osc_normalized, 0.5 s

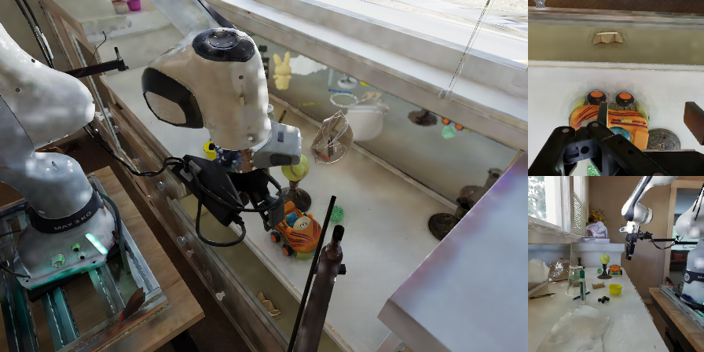R 286 -296 114, 12 1 -99, -6 100 0, 74. Camera 57 -613 587, 45 57 -69, 79 -62 0

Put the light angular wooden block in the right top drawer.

[0.217, 0.359, -0.004, 0.026, 0.004, 0.138, -0.15]
